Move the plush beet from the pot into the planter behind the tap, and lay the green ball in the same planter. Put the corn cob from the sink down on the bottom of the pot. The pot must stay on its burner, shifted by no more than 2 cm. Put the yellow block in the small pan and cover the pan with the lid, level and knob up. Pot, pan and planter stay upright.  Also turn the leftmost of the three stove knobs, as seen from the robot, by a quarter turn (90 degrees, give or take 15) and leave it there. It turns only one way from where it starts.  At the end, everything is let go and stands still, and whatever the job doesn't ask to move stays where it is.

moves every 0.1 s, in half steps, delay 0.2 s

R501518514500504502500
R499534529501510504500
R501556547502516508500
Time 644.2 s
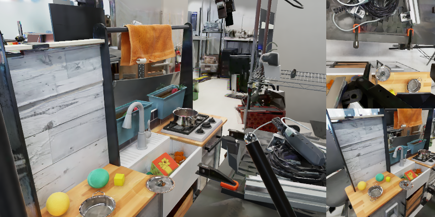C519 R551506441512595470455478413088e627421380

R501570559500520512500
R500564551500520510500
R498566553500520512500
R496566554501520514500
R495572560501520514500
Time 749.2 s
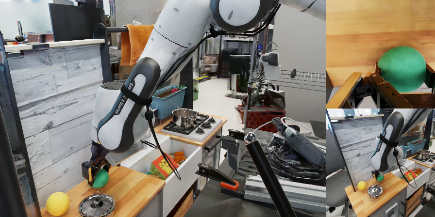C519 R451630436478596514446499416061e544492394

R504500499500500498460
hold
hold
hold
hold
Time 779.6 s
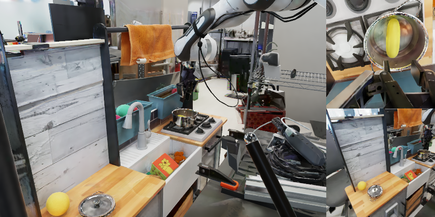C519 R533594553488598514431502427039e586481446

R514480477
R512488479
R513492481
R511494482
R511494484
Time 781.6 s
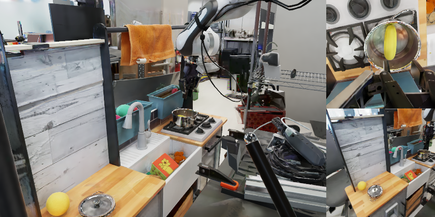C519 R535590550489599513432502426039e587474444

R498504502
R498504502
R498502502
hold
hold
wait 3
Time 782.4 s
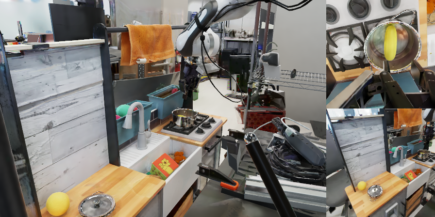C519 R535590550489599513432502426039e587474444

hold
hold
hold
hold
hold
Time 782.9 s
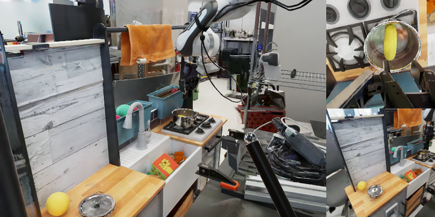C519 R535590550489599513432502427039e587474444

done
